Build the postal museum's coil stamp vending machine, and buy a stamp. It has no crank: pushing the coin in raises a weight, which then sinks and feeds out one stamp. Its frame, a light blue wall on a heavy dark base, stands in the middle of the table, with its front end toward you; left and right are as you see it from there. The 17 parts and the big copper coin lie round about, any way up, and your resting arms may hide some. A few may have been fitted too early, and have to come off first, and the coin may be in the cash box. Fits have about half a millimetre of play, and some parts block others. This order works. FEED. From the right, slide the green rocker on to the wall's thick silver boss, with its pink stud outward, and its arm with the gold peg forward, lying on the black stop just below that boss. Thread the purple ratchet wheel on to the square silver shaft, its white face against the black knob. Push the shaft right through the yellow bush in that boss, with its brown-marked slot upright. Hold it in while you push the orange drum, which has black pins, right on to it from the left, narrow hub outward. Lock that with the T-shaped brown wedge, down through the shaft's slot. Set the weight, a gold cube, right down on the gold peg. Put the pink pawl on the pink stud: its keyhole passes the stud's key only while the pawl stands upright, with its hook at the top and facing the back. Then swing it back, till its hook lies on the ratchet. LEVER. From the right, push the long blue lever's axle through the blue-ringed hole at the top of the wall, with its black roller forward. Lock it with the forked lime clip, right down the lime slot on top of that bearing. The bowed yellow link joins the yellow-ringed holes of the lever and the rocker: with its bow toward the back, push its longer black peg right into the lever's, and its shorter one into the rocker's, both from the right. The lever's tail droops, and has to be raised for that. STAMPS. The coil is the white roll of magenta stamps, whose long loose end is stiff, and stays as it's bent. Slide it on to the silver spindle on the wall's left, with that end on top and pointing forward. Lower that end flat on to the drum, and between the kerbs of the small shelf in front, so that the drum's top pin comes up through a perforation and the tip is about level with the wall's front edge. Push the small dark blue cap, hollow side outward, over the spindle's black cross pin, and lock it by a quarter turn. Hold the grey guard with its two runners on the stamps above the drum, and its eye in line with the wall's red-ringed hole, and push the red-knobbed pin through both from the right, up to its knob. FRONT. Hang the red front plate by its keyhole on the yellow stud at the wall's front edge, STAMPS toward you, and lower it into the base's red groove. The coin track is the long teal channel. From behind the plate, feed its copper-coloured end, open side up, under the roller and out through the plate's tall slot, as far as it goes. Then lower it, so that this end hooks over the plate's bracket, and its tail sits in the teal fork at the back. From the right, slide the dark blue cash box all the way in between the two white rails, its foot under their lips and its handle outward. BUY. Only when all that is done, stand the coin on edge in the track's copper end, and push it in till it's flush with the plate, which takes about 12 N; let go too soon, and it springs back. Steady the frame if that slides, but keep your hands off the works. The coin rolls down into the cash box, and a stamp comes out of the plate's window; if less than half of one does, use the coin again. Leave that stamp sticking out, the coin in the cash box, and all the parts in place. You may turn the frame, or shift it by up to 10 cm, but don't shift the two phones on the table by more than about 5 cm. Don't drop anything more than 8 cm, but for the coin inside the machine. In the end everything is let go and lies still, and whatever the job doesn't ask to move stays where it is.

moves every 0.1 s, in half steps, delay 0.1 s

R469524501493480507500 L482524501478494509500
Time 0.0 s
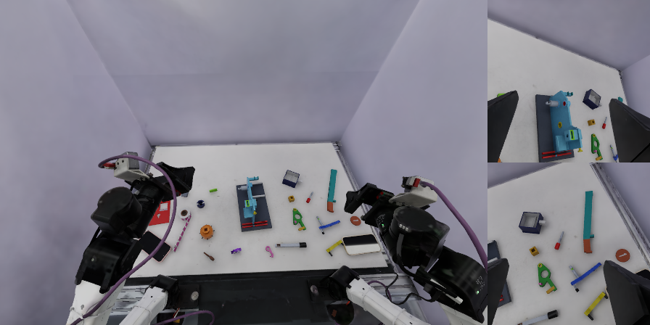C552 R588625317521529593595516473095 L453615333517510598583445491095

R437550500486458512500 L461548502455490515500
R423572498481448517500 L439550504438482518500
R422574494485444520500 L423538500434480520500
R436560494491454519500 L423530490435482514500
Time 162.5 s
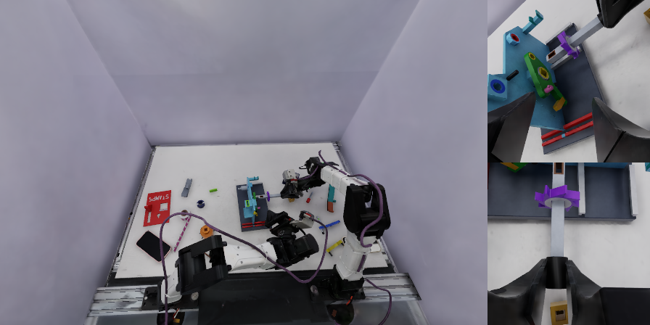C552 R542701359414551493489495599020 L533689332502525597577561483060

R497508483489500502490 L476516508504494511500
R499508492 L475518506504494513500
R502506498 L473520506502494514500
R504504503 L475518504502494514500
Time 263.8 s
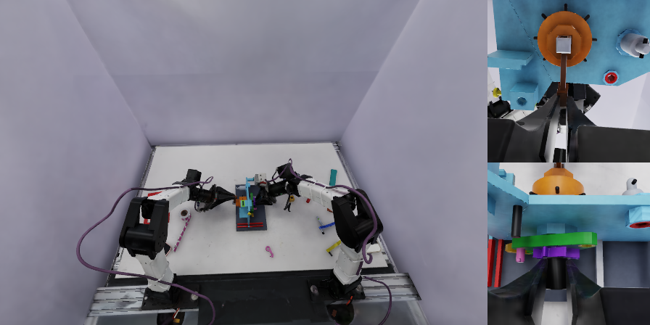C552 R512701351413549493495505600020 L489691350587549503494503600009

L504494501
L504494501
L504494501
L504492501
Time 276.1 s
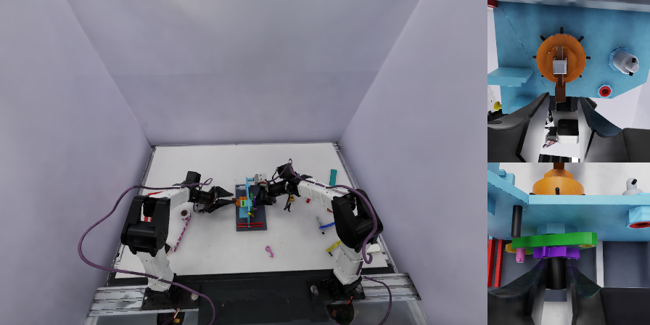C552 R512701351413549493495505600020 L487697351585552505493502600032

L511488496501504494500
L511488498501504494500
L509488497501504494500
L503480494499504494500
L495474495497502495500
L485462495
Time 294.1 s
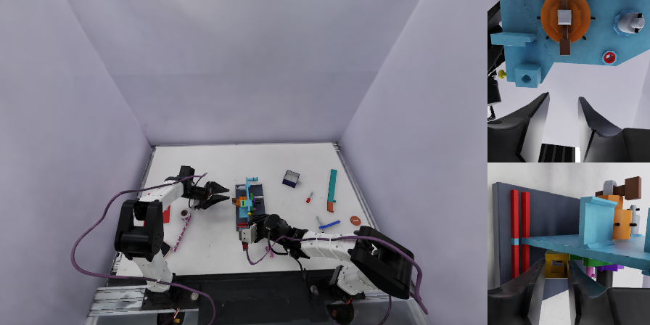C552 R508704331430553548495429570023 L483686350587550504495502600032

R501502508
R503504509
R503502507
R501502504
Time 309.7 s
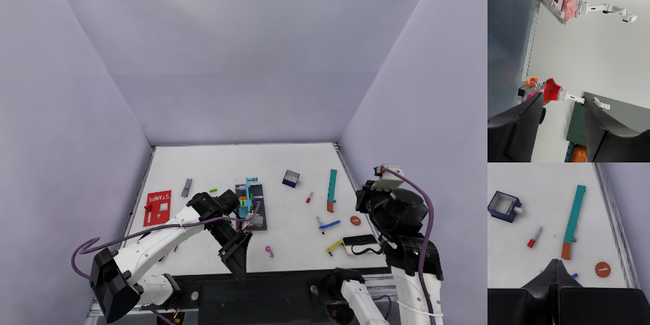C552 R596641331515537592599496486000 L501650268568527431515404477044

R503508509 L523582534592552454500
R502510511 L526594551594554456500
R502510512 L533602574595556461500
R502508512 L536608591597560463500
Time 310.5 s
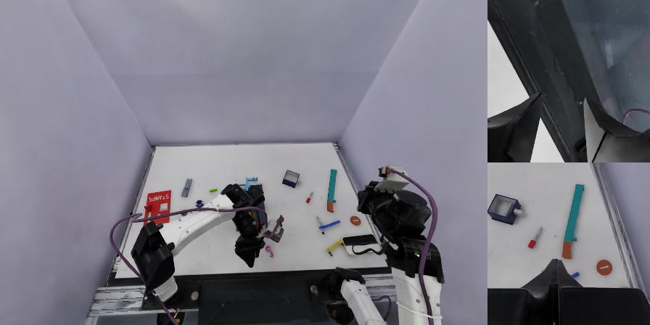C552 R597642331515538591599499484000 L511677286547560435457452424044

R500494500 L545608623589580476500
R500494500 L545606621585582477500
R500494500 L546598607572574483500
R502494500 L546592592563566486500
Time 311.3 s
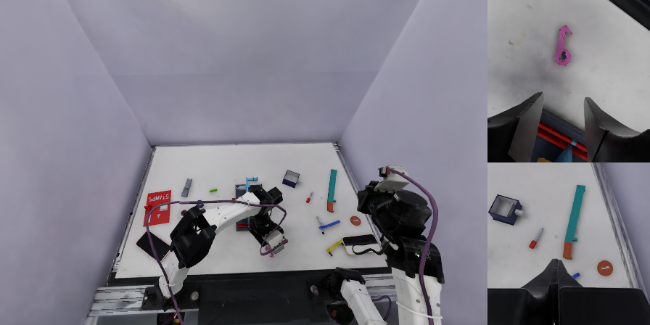C552 R596642331515537592599499484000 L523704309528585454415500448044

L498522500508506503500
L496518501506506503500
L494516499505504505500
L494514499505504505500
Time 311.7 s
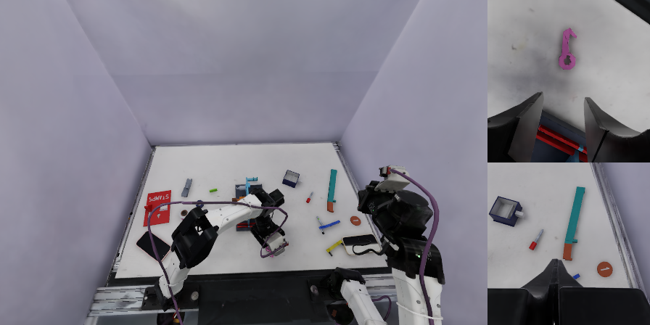C552 R596641331515537592599499484000 L524706309527585456414502450044

L494514497503504505500
L496508497
L498506498
hold
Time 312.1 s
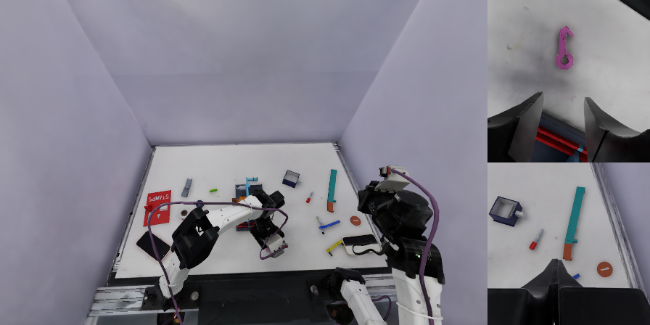C552 R596641331515537592599499484000 L523707309525586457413501451044

hold
hold
hold
hold
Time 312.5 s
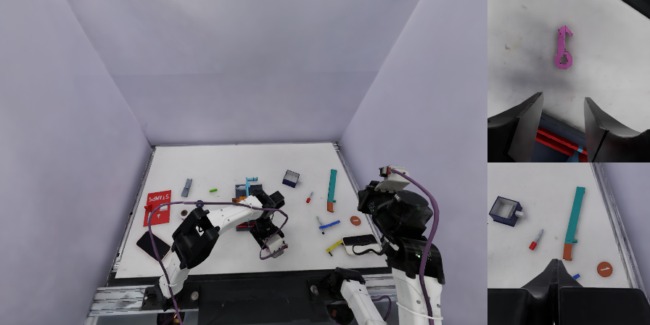C552 R596641331515537592599499484000 L523708309525587457412501452044

hold
L511516492
L518530487501500496500
L525540484
L520530489
L521520495501494496500
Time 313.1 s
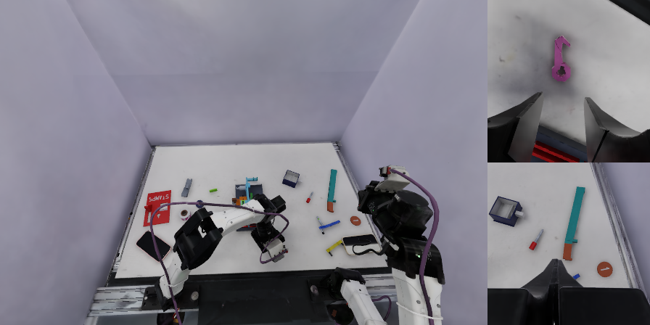C552 R596641331515537592599499484000 L524712306524587456411501454044

L515516494501492496500
L511516492498492498500
L511512492498494498500
L513508494498494498500
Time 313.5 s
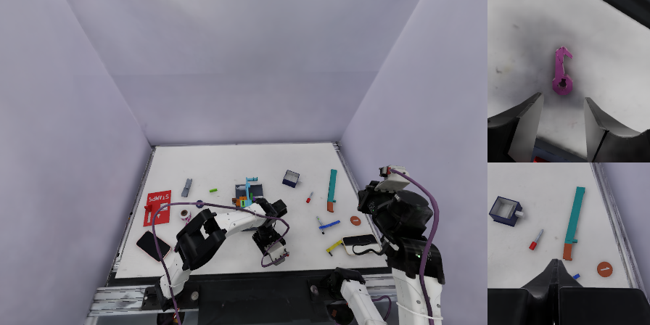C552 R596641331515537592599499484000 L526716305525587457411502454044

L509510493498494500500
L504514488496494501500
L504516486495494503500
L504510490496494501500
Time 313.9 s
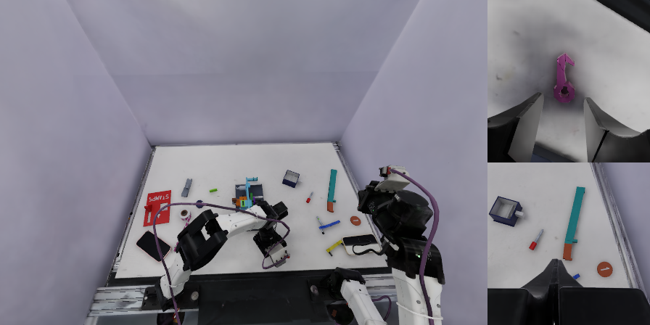C552 R596641331515537592599499484000 L526718304525587457411502454044

L505504495496494499500
L502498498498494500500
L502498498498494500500
L502498498498494500500
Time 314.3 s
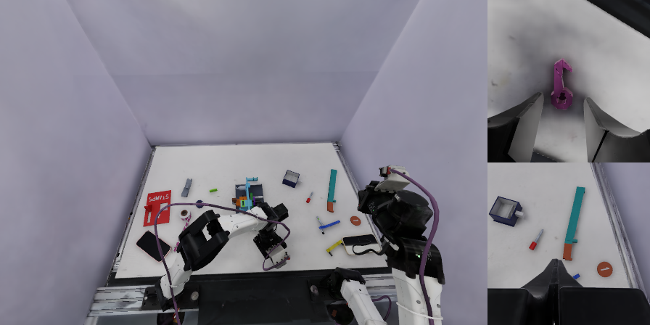C552 R596641331515537592599499484000 L526719303524587457411502454044

L502498498498494500500
L502498498
hold
L500498498498498500465
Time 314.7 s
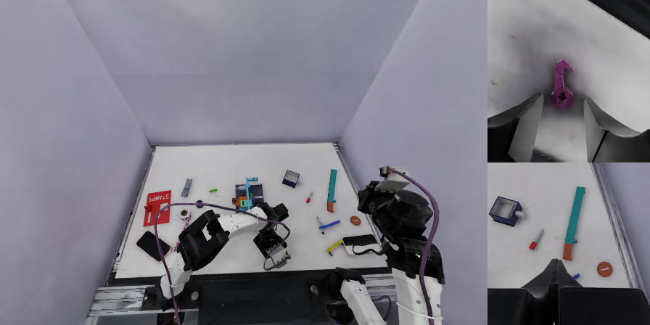C552 R596641331515537592599499484000 L527719303525587457412501452044

L500498498498500500465
L502496498498502498474
L504496501501502496490
L504496501501502496490
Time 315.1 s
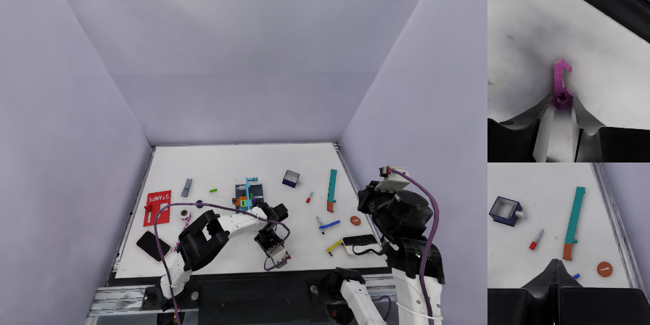C552 R596641331515537592599499484000 L526719303524587456413499451020

L504496501500502498490
L504496501
L504496501
L504496503
L504496501
L504496501
L504496503
L504498503
L506496503
R487514506483498520500 L494476501498500502490
R472528510465498539500 L480454499497498508490
R465532527448500559514 L501434529512486502490
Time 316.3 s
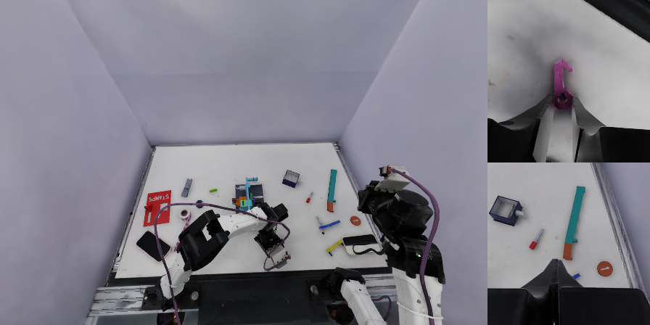C552 R596641332514539591599501485000 L526719303524587456413500451020

R464542535434504572510 L523420558529476497490
R468544537428512582518 L545412596549456488490
R466540535428518586507 L558408629566440482490
R463536529431522590515 L566400642571424471490
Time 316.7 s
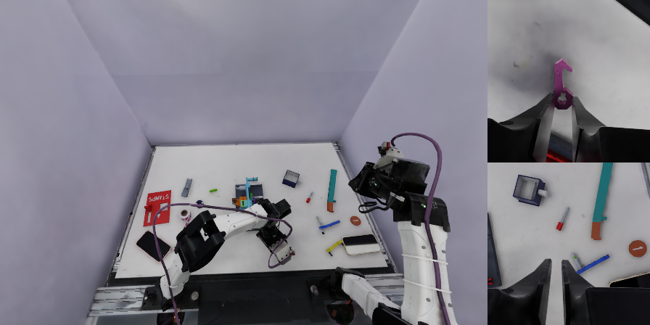C552 R594644343500565576595524480016 L529712308529590466417506445020

R458528522437528591510 L571392649573416463490
R450522520442534594516 L568378643568410452490
R442522519444538594510 L559368635561406445490
R423516512456538596516 L547360623553404438490
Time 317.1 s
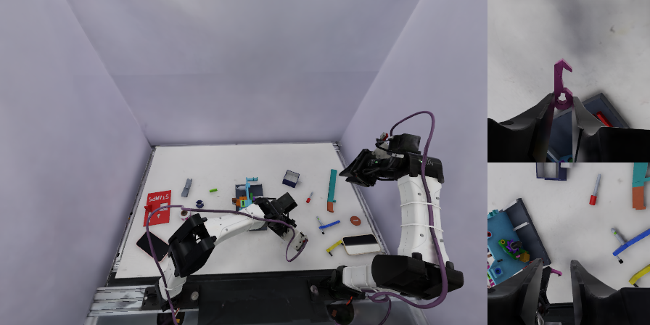C552 R591648352479579557577550459033 L539701326546588506440536428020

R412506506465540594510 L539350614548404431490
R390514466476536589507 L527348596540412427490
R372524437480532584500 L517348582536420427490
R377532420487526571500 L506364562529436436490
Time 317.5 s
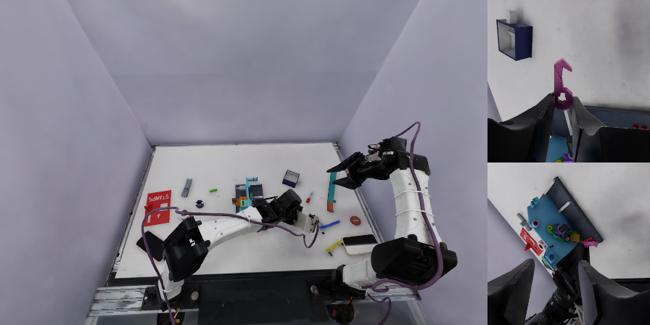C552 R581655352457576549544565438046 L546688338557571541480561423020

R386526429495518558500 L501382547523448445490
R412530466496510540500 L495408534517462460490
R429544491489504529500 L492430523513472470490
R452532507491502519500 L491444517510478477490
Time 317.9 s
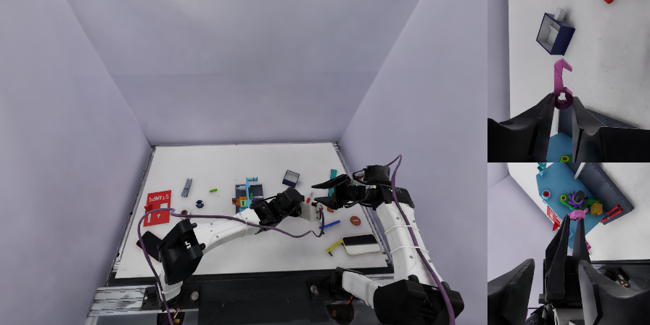C552 R565661340445566551523571433046 L548678343560557556505568427020

R473518506492502513500 L492450515509482481490
R488510502492504509500 L492448513509484483490
R492508497492502509500 L492450513509484483490
R491510492491500509500 L492454511508486485490
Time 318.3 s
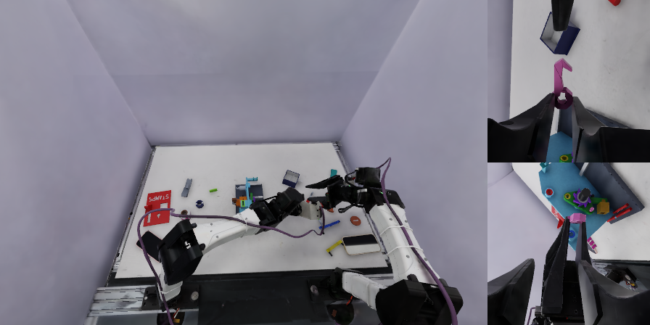C552 R561663342443564551520572433046 L547676344560554559509568427020

R491512491491500507500 L494464509506490489490
R491512491491500507500 L495484505503494494490
R493510493491500505500 L497502504
R495506495495498503500 L498512500
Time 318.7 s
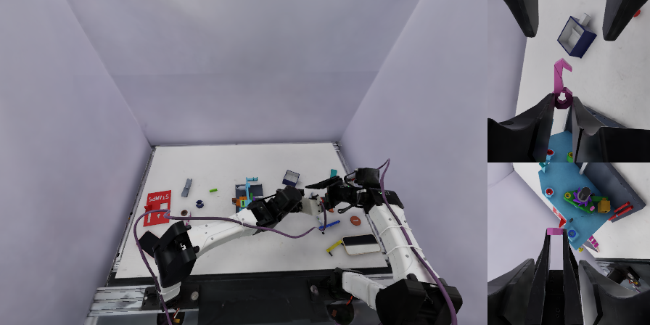C552 R561664342442564550518571432046 L547670346560548564518570431020

R497502495 L500512500
R499500496 L500512500
R499500496 L502510498
L500510498
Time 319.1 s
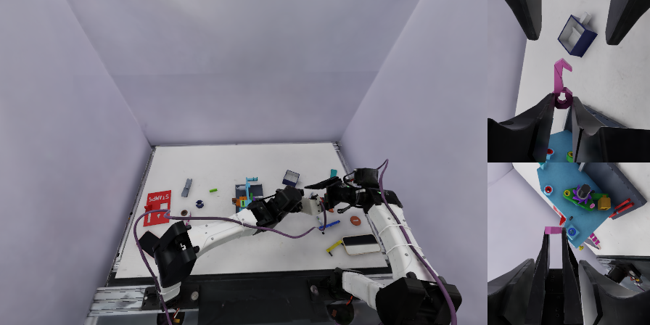C552 R560664341440564549518570431046 L546670346560548564519570431020

L500508498
L500508498
L500508500
L502508500
L502508498
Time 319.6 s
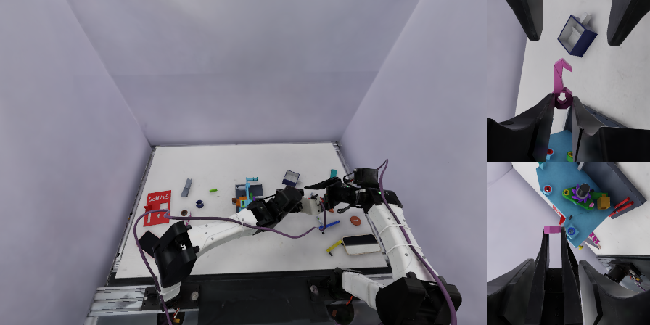C552 R560664341440564549518570430046 L546670346560548564519570431020

L500508500
L500508500
L500508500
L500506500
L500506500
L500506500
L500506500
R492504515502502498500 L500506500
R485506528505502497500 L500506500
R482508538507502495500 L500504500
R487514542505506497500
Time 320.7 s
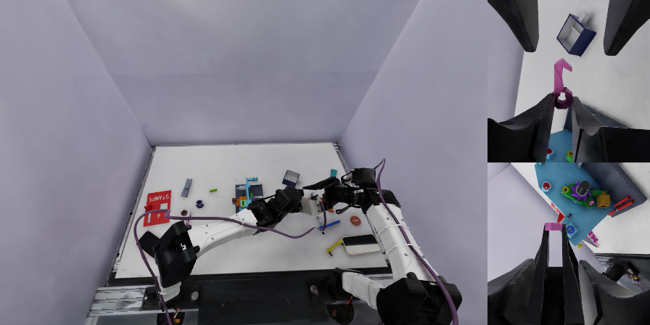C552 R558664341439563548520570432046 L546671346560548564518570431020

R493520541502510498500
R496520536500510498500
R500514528500510498500
R500512526500508498500
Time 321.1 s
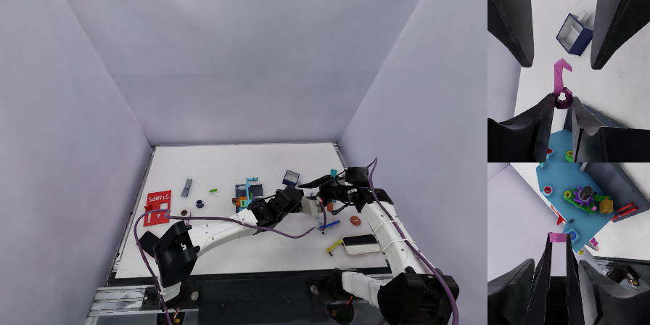C552 R555666344440563548521571433046 L546671346559548564518570431020

R500514524498508500500
R497520522496508499500
R495522521496508499500
R497518520498508500500
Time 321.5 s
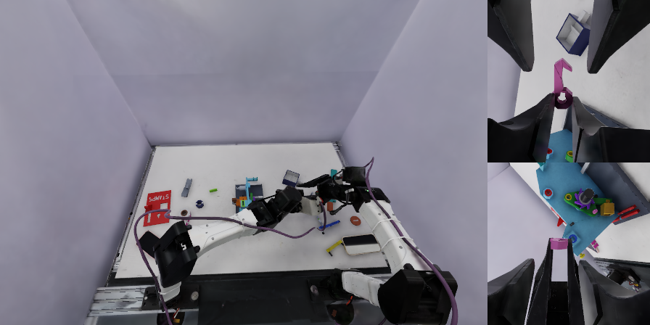C552 R554668345440564548521571432046 L546671346559548564518570431020

R503510521498508500500
R507506519500508500500
R507506519500508500500
R507504517500508498500
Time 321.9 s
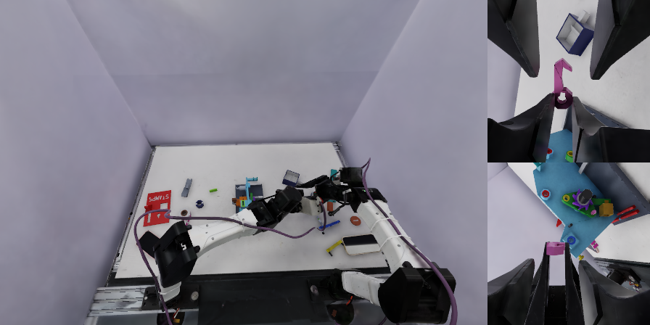C552 R553669345439564547520570432046 L546671346559548564518570431020

R507504517500508498500
R506506515500506498500
R504504511
R503502507
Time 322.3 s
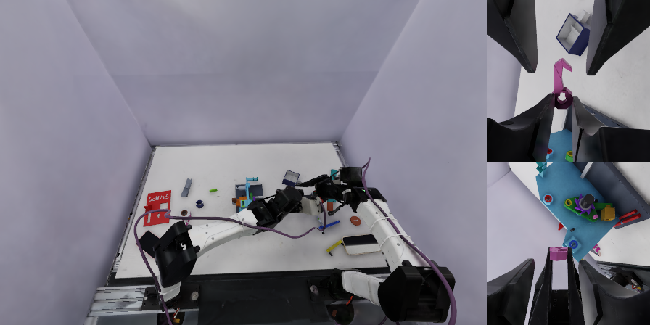C552 R554670347441564549519570431046 L546671346559549564518570431020

hold
hold
hold
R500500498498500502462
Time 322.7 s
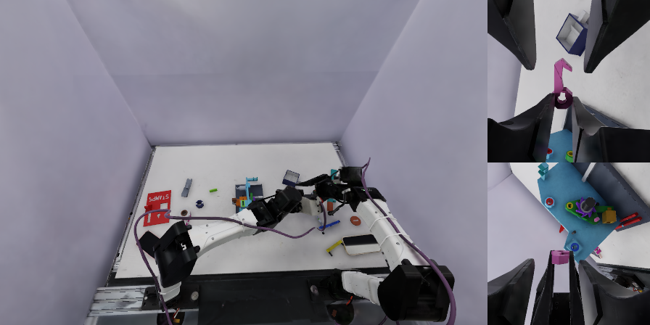C552 R554670348442564550519570431046 L546671346559549564518570431020

R500500498498500502462
R500500498498500500473
hold
L504498499
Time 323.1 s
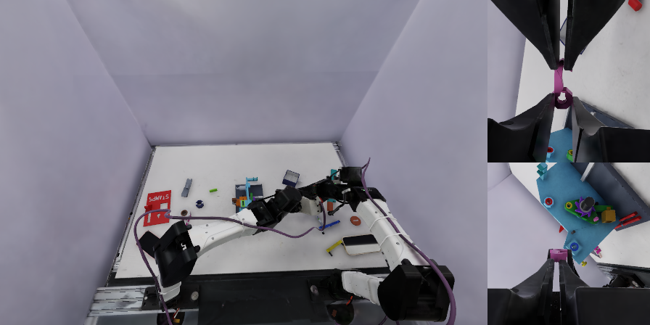C552 R554670348442565549519570431007 L546671346559549565517570431020

L505498497
L504498499
L504498499
L504498499
L504498499
L504498499
L504498499
L504498499
L504496499
L504496499
L504496499
L504496499
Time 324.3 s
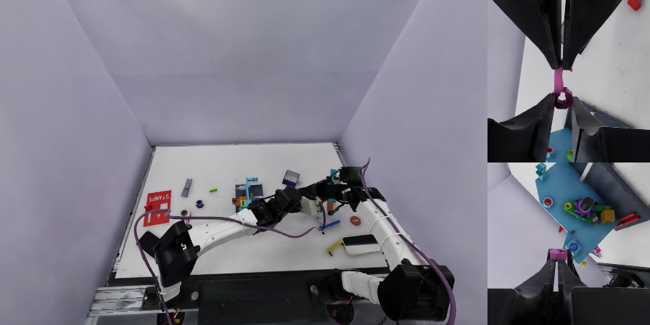C552 R554670348442565549519569430006 L546671346559549564517570431020

L504496499
L504496499
R500496502 L502496498
R500496502 L502496498
R500496502 L502496500
L502496500
L502496500
L502496500
L502496500
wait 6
R498498500502500502540
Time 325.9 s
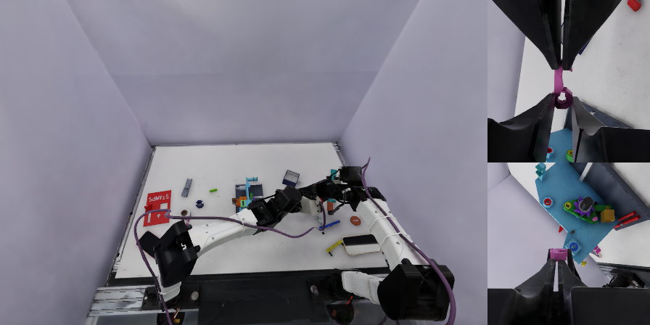C552 R554670348442565549519569430006 L546671346559549564517570431020

R500498500502500502540
R498500500502500502530
R498502498 L491502507501496504490
R499504496 L486502510501494504490
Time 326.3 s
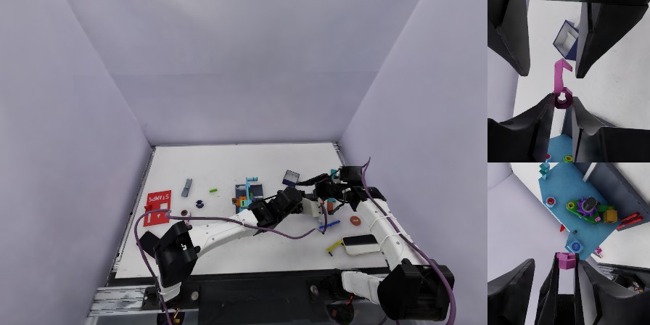C552 R554669348441564550519570431046 L548671344562548562517569430020

R501506494 L486502510501494504490
R501506494 L486502510501494504490
R499506494 L489502508501494504490
R499506494 L489502506501494504490
R499506494 L491502505
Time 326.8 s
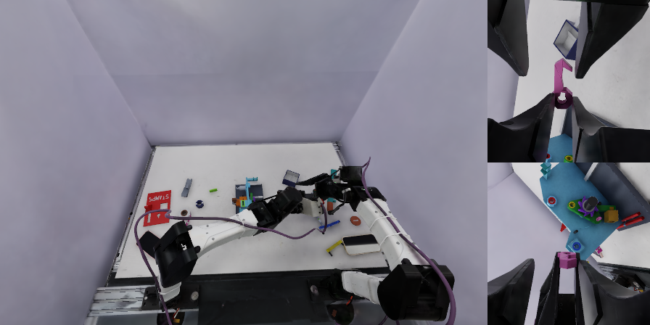C552 R554669348441564550518571432046 L548671345562548562517569430020

R501506496 L493502503
R510496487496500499500 L495502503
R518486479494500499500
R516486478
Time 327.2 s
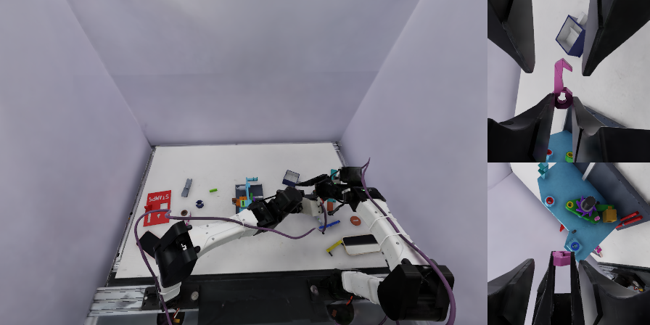C552 R554670347441564549518570431046 L547671345560548564517570431020

R522478477
R524470479
R529460482
R531456483507498495500
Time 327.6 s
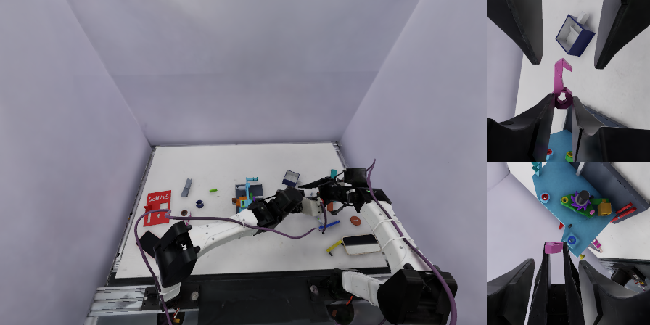C552 R557668344441566548517567428046 L547671345560549564517570431020

R520466487507496495500
R510478487505496497500
R503486492
R503488496
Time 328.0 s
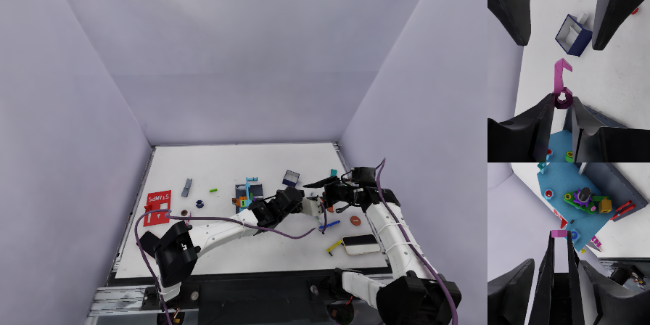C552 R559665343442565549517568429046 L547671345560549564517570431020

R504488499
R504488501
R504488501
R502492502
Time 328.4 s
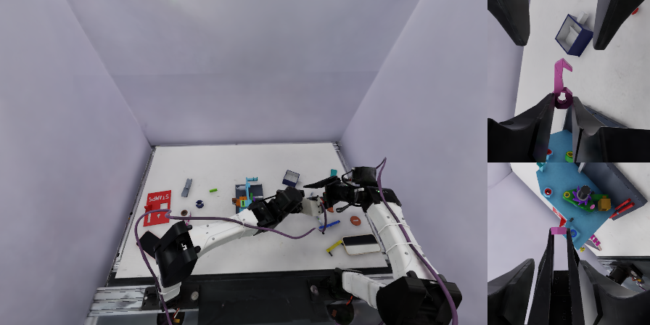C552 R560664342442565549518569429046 L547671345560549564517570431020

hold
hold
hold
hold
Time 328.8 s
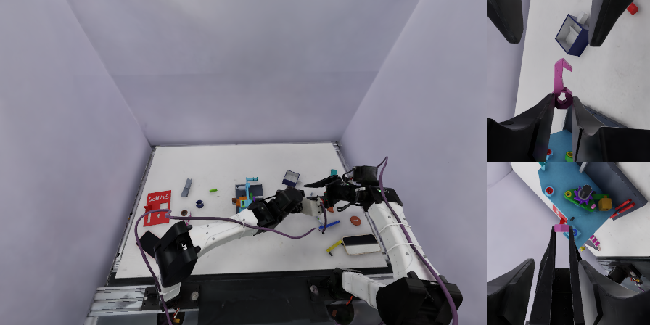C552 R560663342442565549519569430046 L547671345560549564517570431020

R492510509502498502500
R485520516506498503500
R478528521505498505500
R476536521
R477532515
R479526515
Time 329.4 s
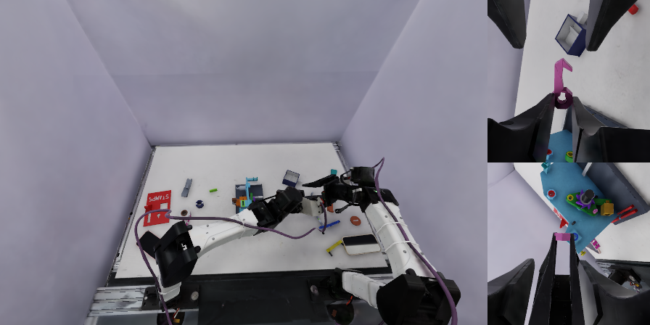C552 R558665344441563550519572433046 L547671345560549564517570431020

R481524515
R479528515
R480532511494502501500
R482534509492504501500
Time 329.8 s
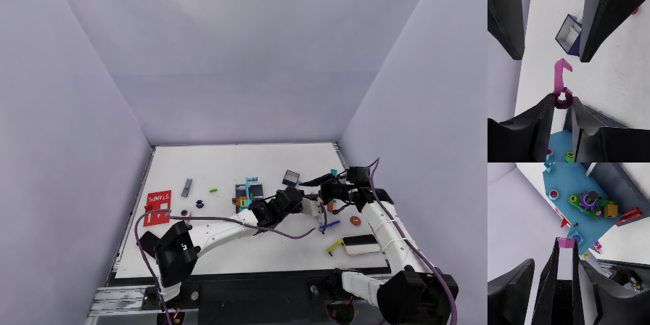C552 R556666346439561551519573434046 L547671345560549564517570431020

R484534510492504501500
R487534508492504501500
R491532507492504499500
R493528505494504499500
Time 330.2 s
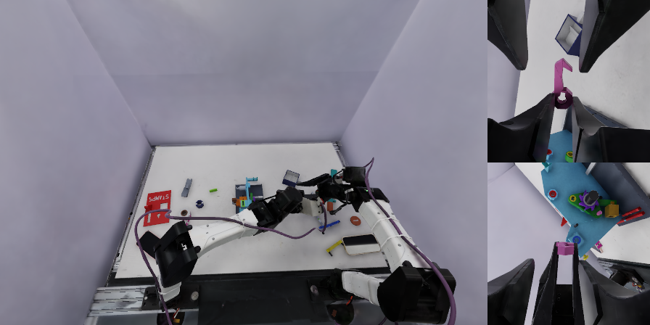C552 R554668347438562549518572433046 L547671345560549564517570431020

R495524503494506497500
R496524501494504497500
R496524501494504499500
R496524501494504499500
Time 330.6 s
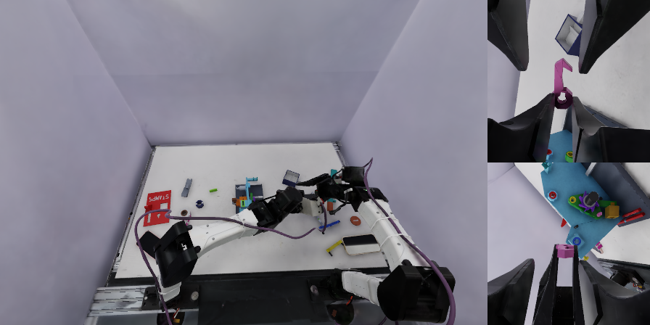C552 R554668347439562549518572433046 L547671345560549564517570431020

R496520501496504499500
R498512502
R500504502
hold
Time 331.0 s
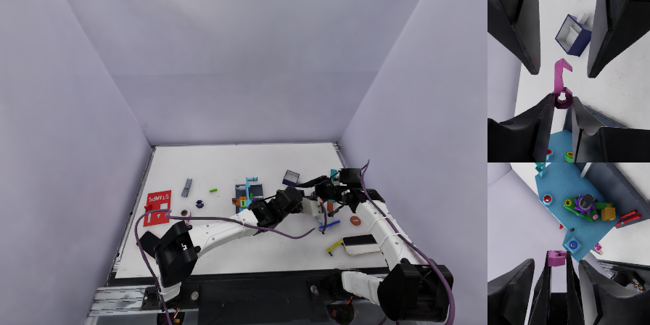C552 R553671347440563549517570431046 L547671345560549564517570431020

hold
hold
R500500498500500500462
R500498498500500500462
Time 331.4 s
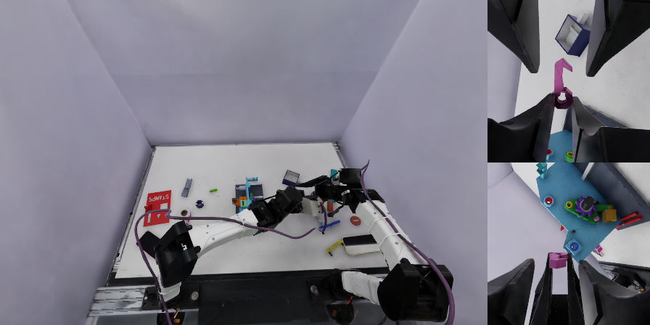C552 R553671347440563549517570431041 L547671345560549564517570431020

R500498498500500500473
R500498498500500500493
R500498498500500500493
R500498498500500500493
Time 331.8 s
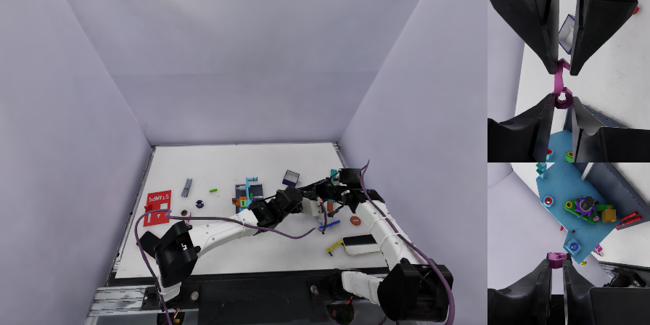C552 R553671347440563549517570431015 L547671345560549564517570431020

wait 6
L500500500500500500524
L500500500500500500524
L500500498500500500521
L500502498
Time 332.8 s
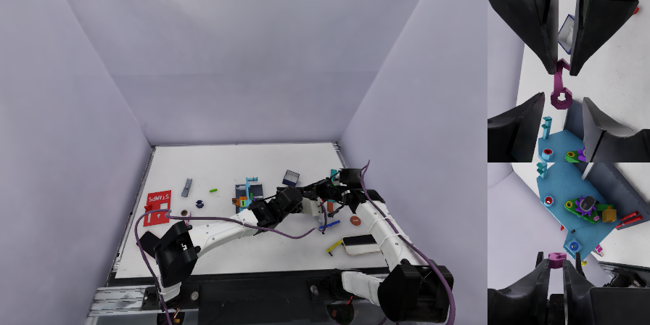C552 R553671347440563549517570431015 L547671345560549564517570431042

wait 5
L491498492
L482494485499500504500
L465480466500500502500
L449464449
L451464452
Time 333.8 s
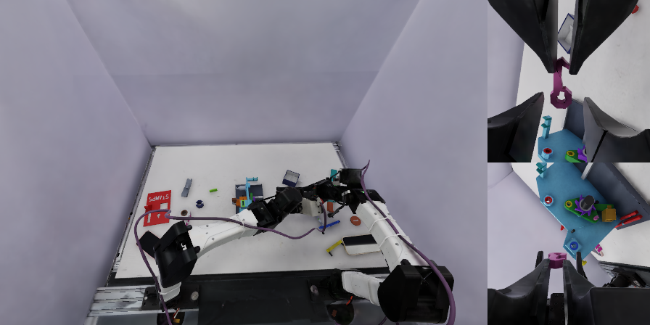C552 R553671347440563549517570431015 L546671344559549564517570430043

L467462464
L479480480
L480504487
L482510489497498504500
